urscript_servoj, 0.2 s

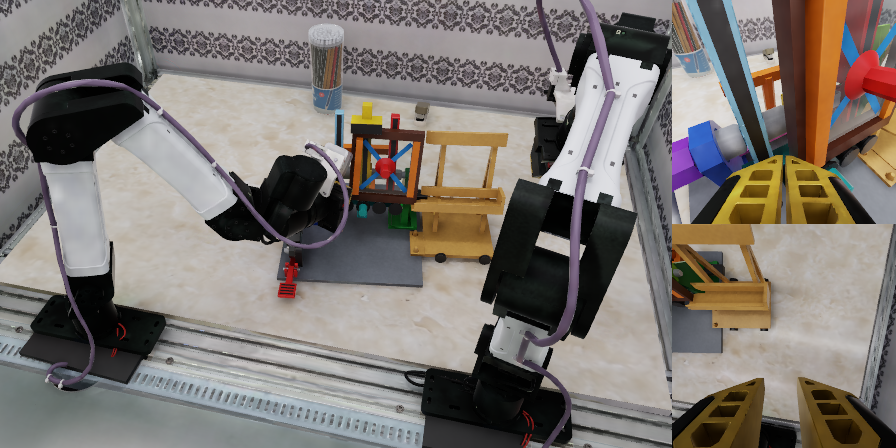R joints -15 66 77 -78 -10 -24, 234 -335 248, 41 7 -91, 17 -98 0, 22. L joints -60 99 39 34 -38 -16, 287 -19 110, 88 -33 -35, -36 -93 -2, 0. Camera -433 -181 755, 69 17 -70, 23 -97 -1
servoj([-0.2633, 1.1505, 1.3437, -1.3629, -0.1783, -0.4121]) # right
rq_move(195) # right
servoj([-1.0470, 1.7328, 0.6758, 0.6008, -0.6692, -0.2745]) # left
rq_move(255) # left

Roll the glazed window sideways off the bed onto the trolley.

servoj([-1.0662, 1.7594, 0.7416, 0.5583, -0.6815, -0.3003]) # left
